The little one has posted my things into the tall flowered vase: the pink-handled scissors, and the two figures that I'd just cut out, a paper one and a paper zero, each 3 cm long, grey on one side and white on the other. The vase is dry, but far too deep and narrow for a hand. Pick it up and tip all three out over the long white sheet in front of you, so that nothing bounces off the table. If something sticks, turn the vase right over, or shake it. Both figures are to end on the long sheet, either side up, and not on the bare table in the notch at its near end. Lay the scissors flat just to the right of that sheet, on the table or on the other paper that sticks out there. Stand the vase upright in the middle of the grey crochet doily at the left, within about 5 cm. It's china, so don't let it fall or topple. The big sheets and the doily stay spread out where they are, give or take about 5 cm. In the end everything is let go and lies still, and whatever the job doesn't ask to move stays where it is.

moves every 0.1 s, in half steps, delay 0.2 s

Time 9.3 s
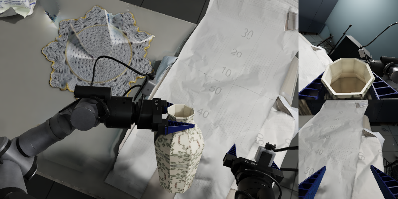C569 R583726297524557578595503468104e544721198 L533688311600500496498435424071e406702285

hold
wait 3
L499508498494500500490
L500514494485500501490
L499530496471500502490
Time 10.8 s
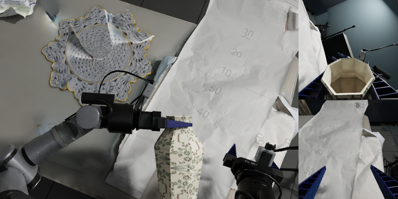C569 R583726297524557578595503468104e544721198 L533704311600500497499402478071e409708278

L499550496441500500490
L497540499444500496490
L497538499446502498490
L499532496446504498490
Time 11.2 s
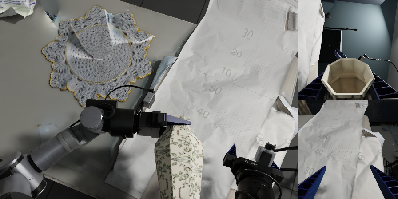C569 R583726297524557578595503468104e544721198 L533714311600497497497403525071e412712274

L499526496446504498490
L501520496449504499490
L501516496451504498490
L500510494457506498490
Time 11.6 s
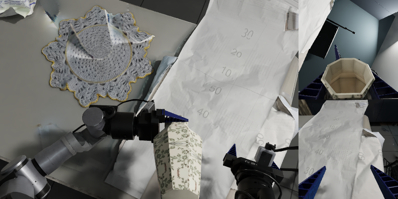C569 R583726297524557578595503468104e544721198 L533718311600494498497418557071e414713273

L500508494459506497490
L500504494463504498490
L502502493466504499490
L500500494472504499490
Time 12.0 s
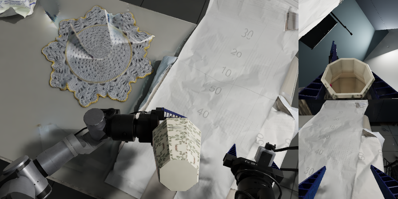C569 R583726297524557578595503468104e544721198 L533719311600491498497439579071e415713273

L498502494479504501490
L501502496485504501490
L505500496489504500490
L520500502491504499490
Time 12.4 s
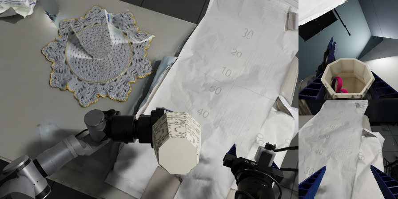C569 R583726297524557578595503468104e544721198 L533719311600491498498454589071e415713273

L534500507493504498490
L547498513494502500490
L555498517
L557498518494504500490e564500520
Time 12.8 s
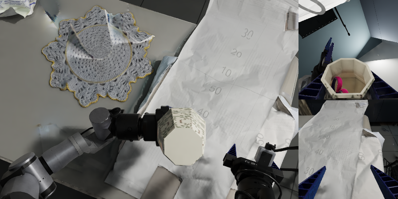C569 R583726297524557578595503468104e544721198 L541719315600490498498460591071e423713276

L557500518489504500490e566496519
L549498519483502500490
L541498515475504500490
L525500506472506499490
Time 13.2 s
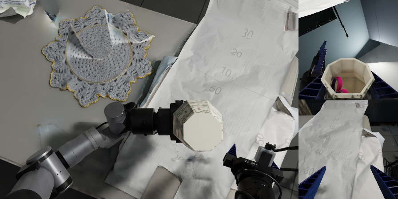C569 R583726297524557578595503468104e544721198 L551719319599490498499468595071e432713280

L512498498474506498490
L504500494475506500490
L502498495473504501490
L499500496482504502490
